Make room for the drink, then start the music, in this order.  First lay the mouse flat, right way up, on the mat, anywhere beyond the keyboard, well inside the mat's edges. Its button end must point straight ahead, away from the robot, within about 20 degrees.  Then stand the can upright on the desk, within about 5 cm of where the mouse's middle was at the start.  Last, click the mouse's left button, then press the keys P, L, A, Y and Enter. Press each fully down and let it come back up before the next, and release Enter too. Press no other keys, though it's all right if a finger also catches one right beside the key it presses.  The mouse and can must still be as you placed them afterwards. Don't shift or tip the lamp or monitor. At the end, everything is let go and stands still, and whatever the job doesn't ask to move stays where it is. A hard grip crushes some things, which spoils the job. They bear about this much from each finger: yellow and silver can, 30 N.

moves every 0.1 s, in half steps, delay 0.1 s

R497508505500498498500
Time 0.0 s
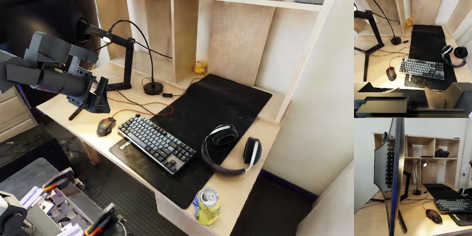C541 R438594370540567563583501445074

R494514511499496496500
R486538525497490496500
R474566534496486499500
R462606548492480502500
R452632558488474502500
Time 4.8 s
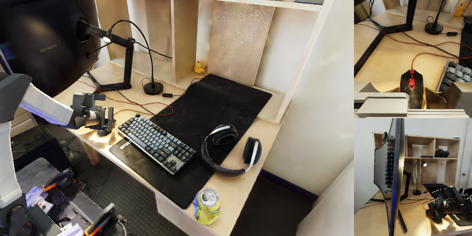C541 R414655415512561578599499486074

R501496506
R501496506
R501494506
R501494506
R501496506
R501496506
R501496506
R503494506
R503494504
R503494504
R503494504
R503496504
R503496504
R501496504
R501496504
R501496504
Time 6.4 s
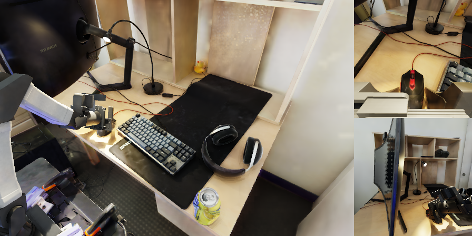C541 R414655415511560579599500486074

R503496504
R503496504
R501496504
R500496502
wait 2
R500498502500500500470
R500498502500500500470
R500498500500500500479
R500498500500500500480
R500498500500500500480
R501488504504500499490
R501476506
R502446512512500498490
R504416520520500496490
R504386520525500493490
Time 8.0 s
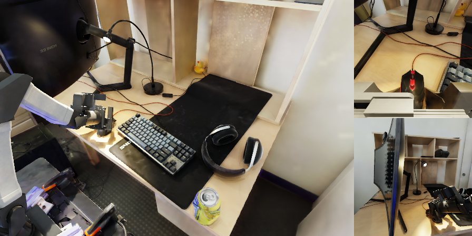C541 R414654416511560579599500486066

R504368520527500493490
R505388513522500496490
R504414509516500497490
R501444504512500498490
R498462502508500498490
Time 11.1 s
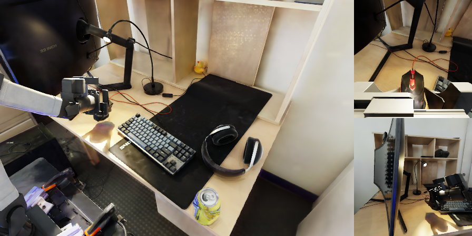C541 R415633419513548587599499486066

R510502553
R524498583500502500490
R535494599500502500490
R556492613500506500490
R576492620502508500490
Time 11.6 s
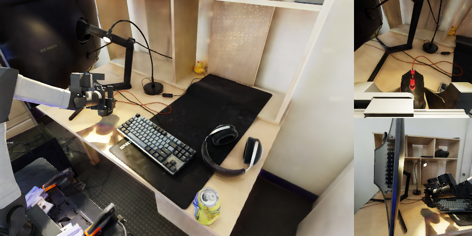C541 R417635430513551585599499486066

R609492609502514498490
R630496595502516498490
R652496569504520497490
R667498551504522497490
R678500523501522496490
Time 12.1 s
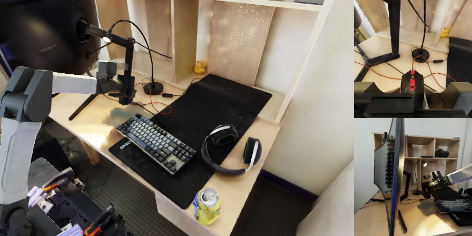C541 R440634448521553582597500475066

R682502506501522496490
R678504482501522496490
R675506466501522494490
R655508450501520494490
R637510441501518494490
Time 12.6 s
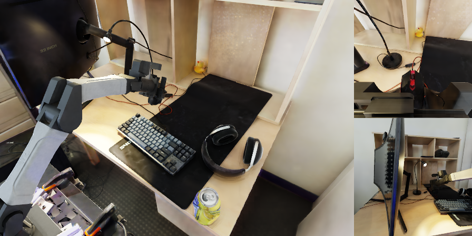C541 R476634445536553577590501457066

R610514438499514496490
R592514438499512496490
R566522440499508496490
R548530440497506496490
R524538444494504499490
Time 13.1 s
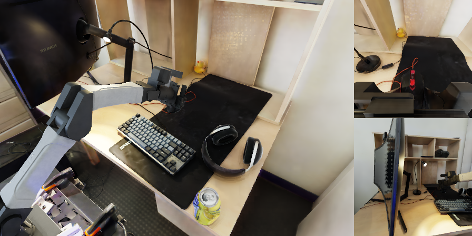C541 R497638431545553572584501446066

R514516457497502496490
R510496476499500494490
R506492487501498494490
R507494495501498494490
R505506495499498496490
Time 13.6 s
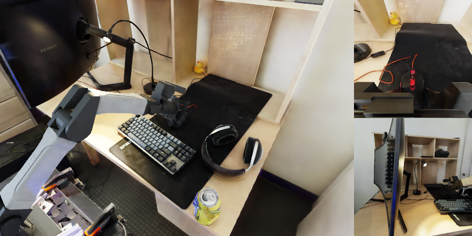C541 R497650423544559567583501444066

R507510495498498498490
R507520493
R507528493496498499490
R504538491494498501490
R504540491494498501490
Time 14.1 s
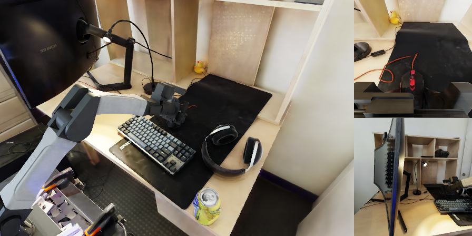C541 R497651422544559568583502445066

R504544489492498502490
R504546489492500502490
R504548489492500502490
R506532491494500499507
R509514492496500499500
R509516492496500499514
R509514494497500496508
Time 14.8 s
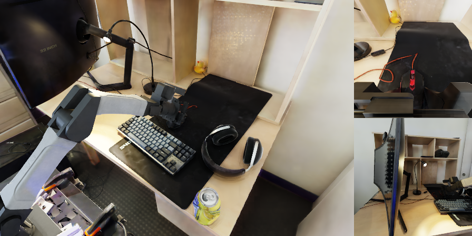C541 R497651422544559568583502445067

R509514494497500496505
R509514494
R509516492
R509516492
R509516492
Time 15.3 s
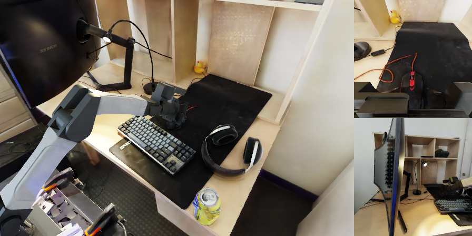C541 R497651423544559568583501445074

R507518493
R503518493
R501518496
R499518496
R499516496
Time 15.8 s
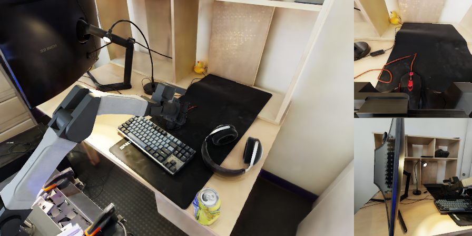C541 R498651422544559568584500445074

R497516496
R498510498
R498504498
hold
hold
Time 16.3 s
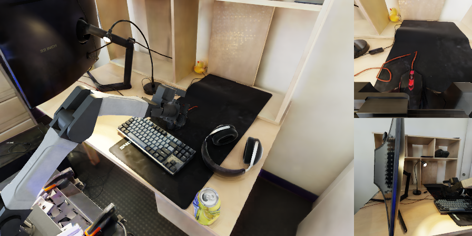C541 R498653422544560567584500445074

hold
R500486502
R503474504504500497500
R505442507507500495500
R508410511512500489500
R511380512516500487500
R513350514519500484500
R512330512521500482500
R510326508519500482500
R512336489515502485500
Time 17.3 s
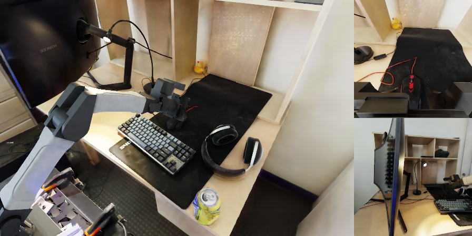C541 R498643423546555570584499445074

R517346472514506487500
R529352441512512489500
R535358418509518492500
R541374386507524493500
R544390367505528495500
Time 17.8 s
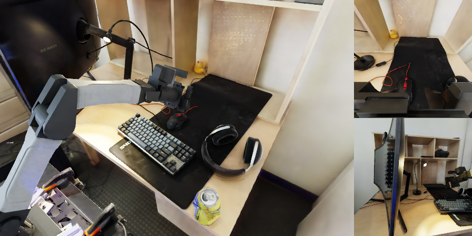C541 R503625413552552568580499440074

R540410346504532497500
R535420334504536497500
R522432329504536497500
R513438333506538497500
R504442338506536497500
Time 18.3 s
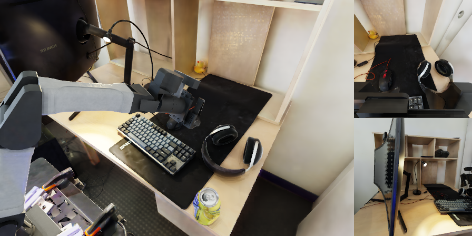C541 R511618379564555553565498424074

R498442343507536495500
R491444349507536495500
R488446354507538495500
R488448362507538493500
R488450366507538493500
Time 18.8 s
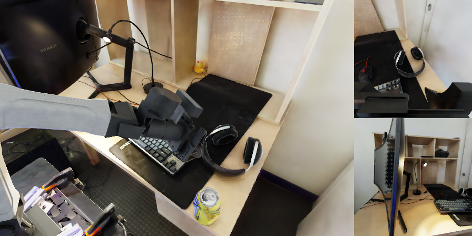C541 R511616345574558534544498410074

R491454380507534493500
R493456391507532493500
R496468413505528495500
R498480427506524497500
R500496447504518501500
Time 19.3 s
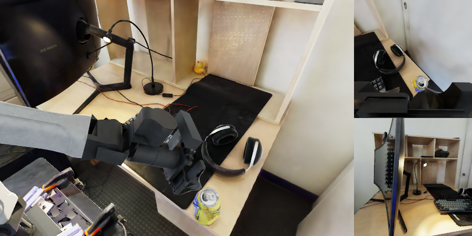C541 R510615321579558518523498403074

R502506459505516503500
R504510477503510504500
R502520487503508506500
R501520496503506506500
R500512498503504504500
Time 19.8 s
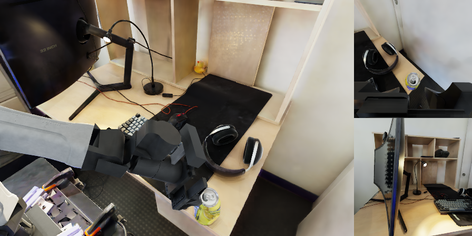C541 R511619314578561512516499401074

hold
R500496498
R500494498
R500494498
R500494500
R500494500
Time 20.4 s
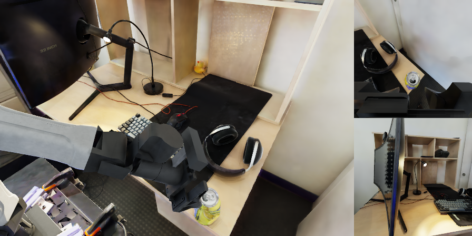C541 R511621313577562512515499401074

R500494500
R500494500
R500494500
R500494500
R500494500
R500494500
R500494500
R500494500
R500494500
R500494500
R500494500
R500494500
R500494500
R500494500
R500494500
R500494500
R500496500
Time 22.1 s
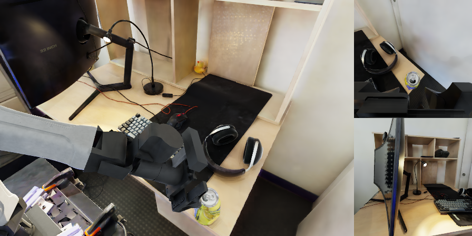C541 R511620313578562511515500401074

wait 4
R506504501
R515510501500500498500
R531524504501500494500
R550540505500500492500
R548568505500500498500
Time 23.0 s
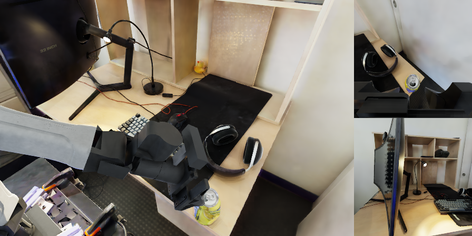C541 R514618314581557512515500401074

R542590504499500504500
R531580502
R518568501499500506500
R508560498498500509500
R504558499498500511500
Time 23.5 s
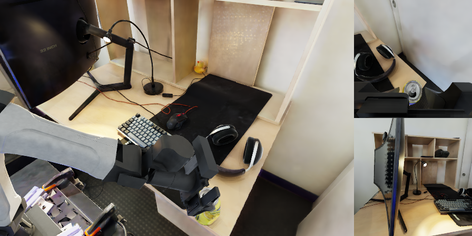C541 R520628315582556512514500401074

R504552499498500511500
R504546499500500508500
R504536499499500506495
R504532499499500504495
R504532499499500504490
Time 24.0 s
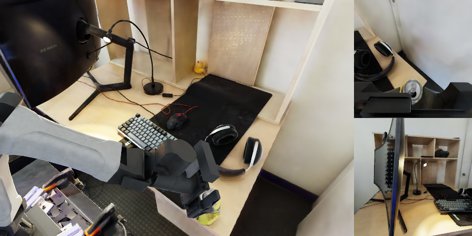C541 R520631315580558512514500401068

R504532499499500504490
R504532499499500504490
R500530500499500506490
R498524500499500506495
R498524500499500506490
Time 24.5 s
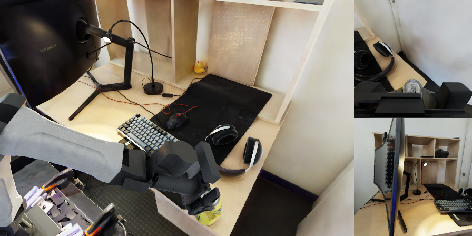C541 R521632315581558512514500401053

R498524500499500506495
R496522499499500506495
R494514499499500504495
R494502499500500502505
R494478499500500498500
R496456499501500494500
R494430499501500494500
R494406499501500494500
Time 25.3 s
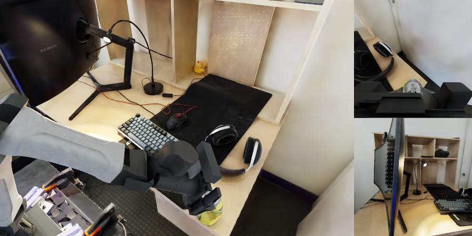C541 R521632315580558511514500401052

R500390500502500489500
R511374502502500481500
R517370503503500475500
R519374502503500475500
R515392501504500477500
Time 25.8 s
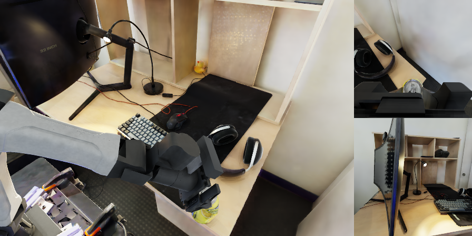C541 R519627314577563511514500401052

R513408502502500479500
R511416502502500481500
R511416502502500481500
R513416502502500479500
R513414502502500479500
